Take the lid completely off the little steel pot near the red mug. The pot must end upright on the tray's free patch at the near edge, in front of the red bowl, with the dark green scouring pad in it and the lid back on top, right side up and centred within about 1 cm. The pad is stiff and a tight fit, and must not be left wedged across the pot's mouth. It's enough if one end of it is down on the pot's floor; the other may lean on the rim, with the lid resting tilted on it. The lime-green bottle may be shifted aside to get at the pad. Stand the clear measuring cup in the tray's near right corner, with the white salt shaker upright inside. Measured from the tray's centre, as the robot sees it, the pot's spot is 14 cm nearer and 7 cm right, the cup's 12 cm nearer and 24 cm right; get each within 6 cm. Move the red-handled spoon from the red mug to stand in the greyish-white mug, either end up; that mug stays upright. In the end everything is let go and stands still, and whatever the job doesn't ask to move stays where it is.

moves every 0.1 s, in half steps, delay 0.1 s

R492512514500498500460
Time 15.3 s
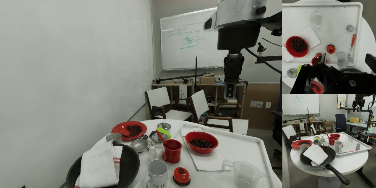C514 R556523332501600504443504418083e661425283

R481522528500496500460
R468538549500492500463
R458548569500488500472
R455552576498488499480
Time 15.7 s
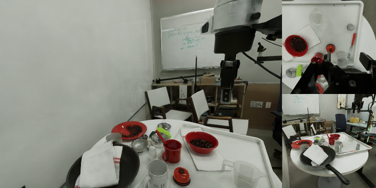C514 R554526334500600503444503417059e658425285

R450556583498488499489
R449556584498486499500
R446556585501486498500
R459540564501488498500
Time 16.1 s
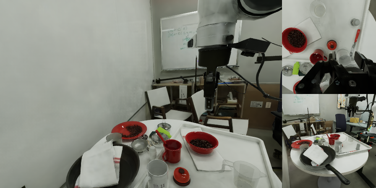C514 R548534344500600502448502415043e648427292

R459540564501488498500
R457540567503486500500
R454544578503486500500
R465534563503488500500
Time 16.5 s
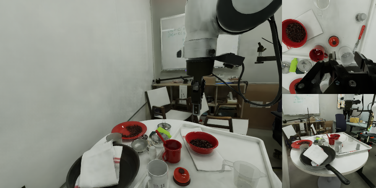C514 R543540352500600501452501412043e640429298

R462540567501488498500
R458544569501488498500
R452548577502486501500
R462538564502490501500
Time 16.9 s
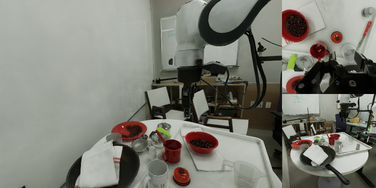C514 R538546360500600501456501410043e632433304

R461542568503488500500
R458544569501488498500
R452548577501486498500
R462538564503488500500
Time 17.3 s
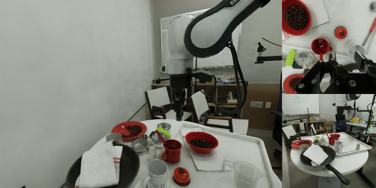C514 R533553367500600500460500408043e625438310

R462542567501488498500
R460544570501488498500
R454548578502486501500
R465536563501488498500
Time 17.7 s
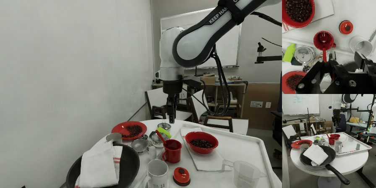C514 R527559375500600500464500407043e618444316

R466538562501490498500
R468534556501490498500
R469530551501490498500
R474526548500490497500
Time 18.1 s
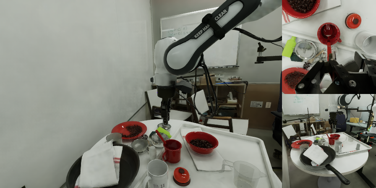C514 R522565383499600500468500405043e613451321

R479522542500490497500
R487516530501492496500
R491512526501494496500
R493508522499494494500
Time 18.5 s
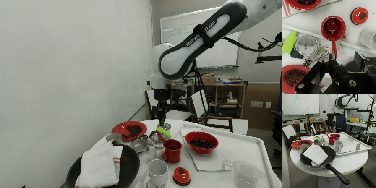C514 R519569388498600500470500405043e610456324

R496506522499494494500
R495506524501494496500
R496508525501494496500
R498510523501494496500
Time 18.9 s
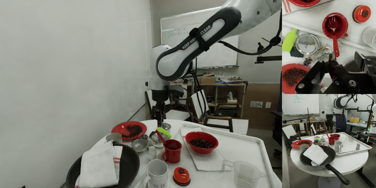C514 R517570390499600500471500404043e608459326

R500506517501494496500
R503504512501496496500
R506500509499496494500
R507498508499496494500
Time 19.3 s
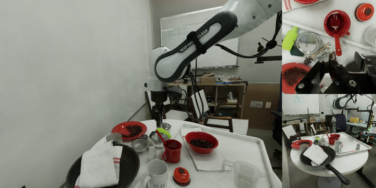C514 R516571392498600500472500404043e607461327

R507496508
R507496508
R505498506
R505498504
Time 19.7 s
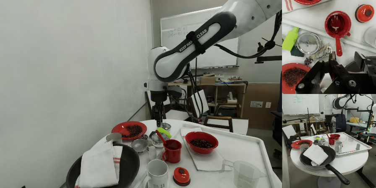C514 R517571392500600500473500404043e607462327

hold
hold
hold
hold
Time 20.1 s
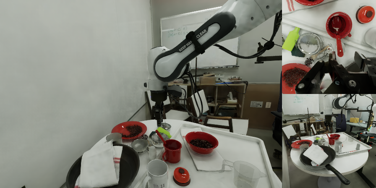C514 R517571393501600500474500404043e607462328

R498516499
R497532500
R496550502
R492560504
R490562507
R486560509504500505500
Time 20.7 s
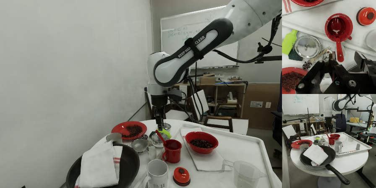C514 R518577392503600498474499404043e606465329

R486552509504500505500
R486546509504500505500
R486538509504500505500
R486534509504500505500
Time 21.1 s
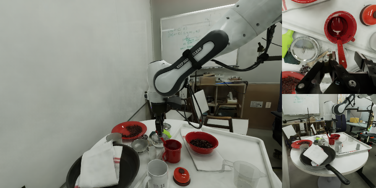C514 R518585392503600498474499404043e604469330

R487528510504500505500
R488526509504500505500
R488520509504500505500
R488518509504500505500
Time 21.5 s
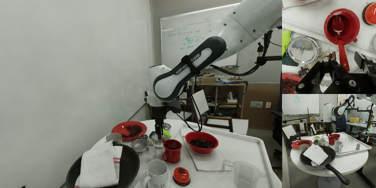C514 R517590392503600498474499403043e603472331

R490510507504500505500
R490506507504500505500
R491504506504500505500
R492502507504500505500
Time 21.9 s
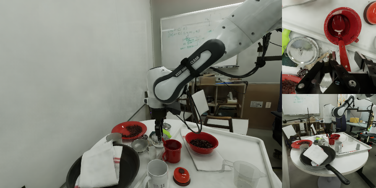C514 R517591393502600499474499403043e602473331

R492502507
R492502507
R495502504502500504460
R499502502502500501460
R501502498500500500460
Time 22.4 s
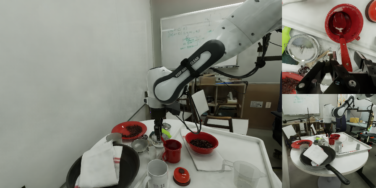C514 R516591394500600500474500403037e602473331

R501500498500500500468
R501500498500500500476
R501498498500502500482
R501498498500502500482
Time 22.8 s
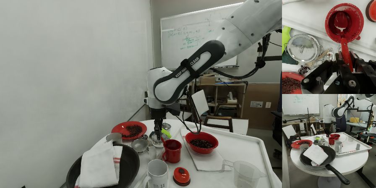C514 R516591394500600500474500403017e602473331

R501498498500502500483
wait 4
R504478498502500507490
R504458498505502514490
R509422494505500524490
R517392488504500531490
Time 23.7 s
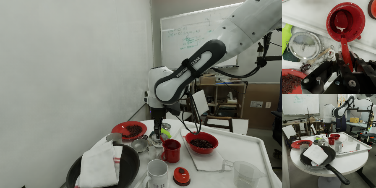C514 R514590395496600503474502404017e604471331

R528360479505500536490
R539340472505498539490
R539336452505498539490
R534340435507496538490
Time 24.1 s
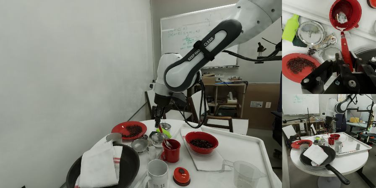C514 R514572397478597508472502404017e612458328

R515388414504496525490
R496432399502496514490
R477468395498496506490
R476490419
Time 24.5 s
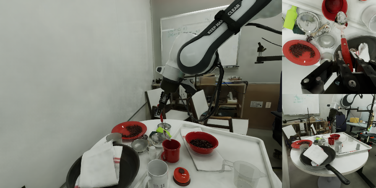C514 R514555387465593511474501404017e622445321

R468496426
R464494428
R456490422
R465488436
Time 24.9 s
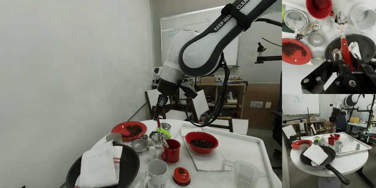C514 R509556375464593509475500403017e621443317

R467488440
R473488449
R477488455
R477488460
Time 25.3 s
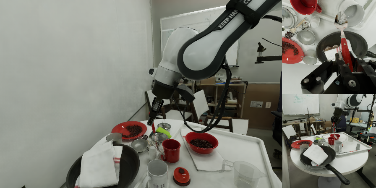C514 R503556365463593508475498403017e619443314

R483488467
R487488480
R491488486
R493488490
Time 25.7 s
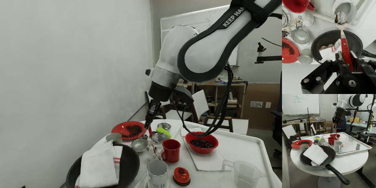C514 R500555359463593508475498403017e617443312

R491488488
R490488487
R490488487
R488488489
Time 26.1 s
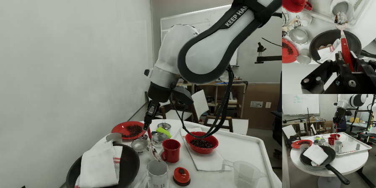C514 R499555357464593508475498403017e617443312

R490488493
R494488498
R495488504
R496488505
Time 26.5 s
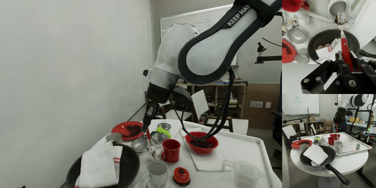C514 R498555355464593508475498403017e617443311

R496488505
R496488505
R495490504
R496492502
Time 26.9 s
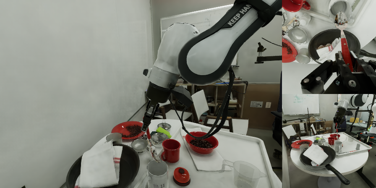C514 R498555356464593509474499403017e617443311

R497496500
hold
hold
hold
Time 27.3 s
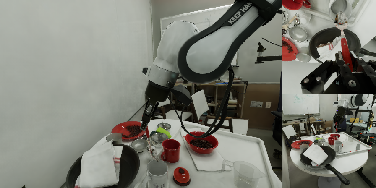C514 R497554356463592510474500403017e617443310

R503504500
hold
hold
hold
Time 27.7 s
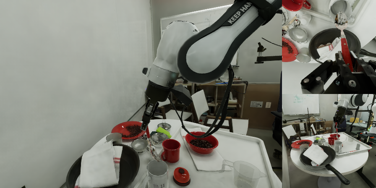C514 R498554356464593509474500403017e617443310

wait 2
R500520500
R501540498
R500570497500500497490
R498594496501500496490
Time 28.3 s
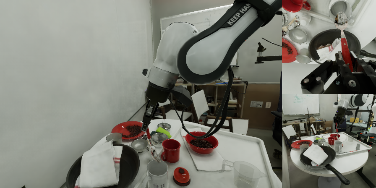C514 R498556355465593509474499403017e616444310

R494600498
R486596499499502494490
R480584503498502493490
R475570506498502493490
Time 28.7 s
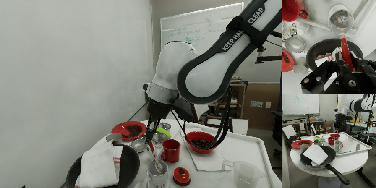C514 R500569354470595508474500403017e611448313

R477558508498500493490
R481548506498500493490
R484534505
R486528505499500494490
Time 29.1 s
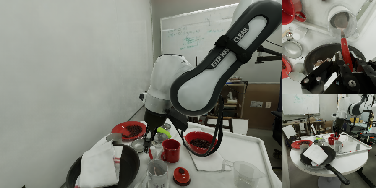C514 R498577355474596507474500403017e606454314

R488526503
R489526502499500494490
R489528502
R489528502499502494490
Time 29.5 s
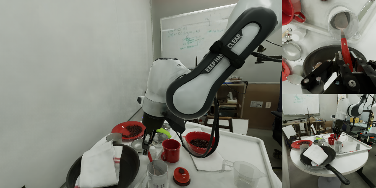C514 R497580355476597506474500403017e604456315

R490528503
R492522501
R492516501
R493510500
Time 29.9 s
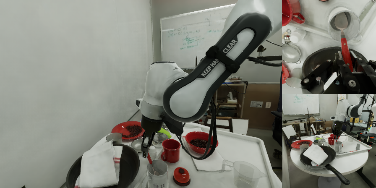C514 R497583355478597506474500404017e603458315

R494508501
R496506499
R496508499
R496508499
R497506500
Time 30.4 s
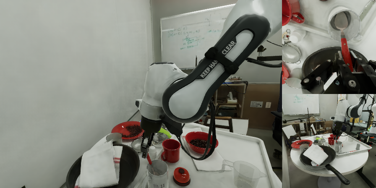C514 R496583355478597506473500404017e602459315

R497504500
hold
hold
R500498500500500500529
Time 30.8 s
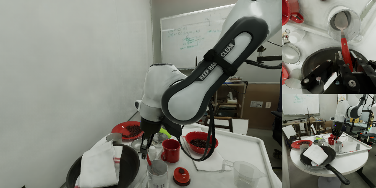C514 R496584355479597506473500404017e602459315

R500498500500500500529
R501498498500500500528
R503500500498500499521
R503500500498500499512
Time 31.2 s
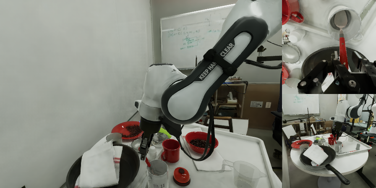C514 R496584355478597506473500404037e602459315

hold
hold
hold
hold
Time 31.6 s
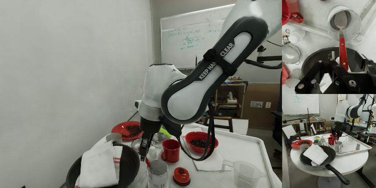C514 R496584355479598506473500404045e602459315

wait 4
R500482500
R500464503
R502428507
R508398513498500499500
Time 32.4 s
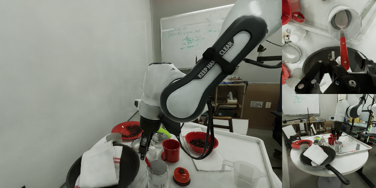C514 R496582356479598506473500404045e602459315

R518412536496508492500
R527440558494516488500
R529472565494520485500
R527510573492524487500
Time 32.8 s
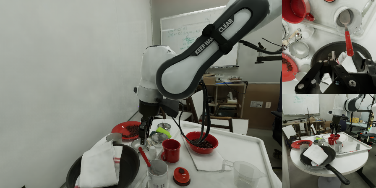C514 R498571363484598506469501405045e605455316

R522534574491526486500
R513546570492526487500
R504562568491528488509
R499572564492528491509
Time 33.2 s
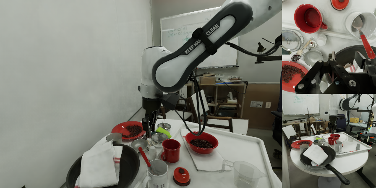C514 R504573374493600505458502409046e604459319

R497574558492528494508
R495572554492526497500
R493562545494522498500
R492552537494520498500
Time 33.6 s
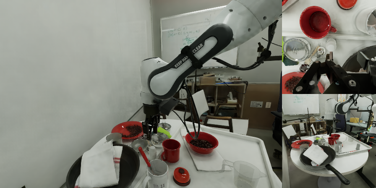C514 R507582383498600503446502416055e600468324

R491542528496516499500
R490534523496514499500
R489524514497510500500
R490520510496508502500
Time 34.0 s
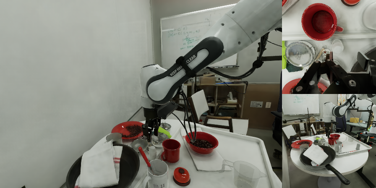C514 R507588388500600502440502420055e599474327

R491518508496508502500
R494518508496508502500
R494520511497508500500
R494522511497508500500
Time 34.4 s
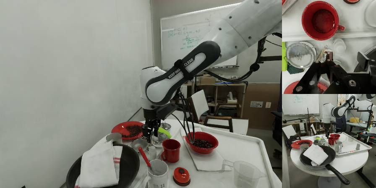C514 R507590390501600501438502421055e598477328

R494520508497508500500
R493516502496506502500
R493510500
R491506498
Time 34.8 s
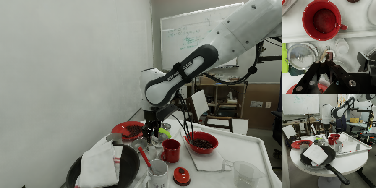C514 R508592392502600501436502423055e597479329

R492504497
R492504497
R495506496
R497506498
